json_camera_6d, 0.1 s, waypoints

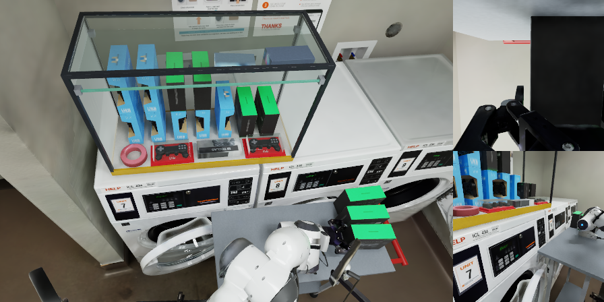R 539 368 1199, 96 14 23, -2 -81 58, 74. Camera 1028, 7 -58 -81
{"arm": {"position": [0.539, 0.368, 1.199], "rotation": [-0.266, 0.564, 0.782, -0.016, -0.813, 0.581], "gripper": 0.074}}

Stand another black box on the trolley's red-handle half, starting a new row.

{"arm": {"position": [0.539, 0.365, 1.196], "rotation": [-0.255, 0.565, 0.785, -0.018, -0.814, 0.580], "gripper": 0.074}}
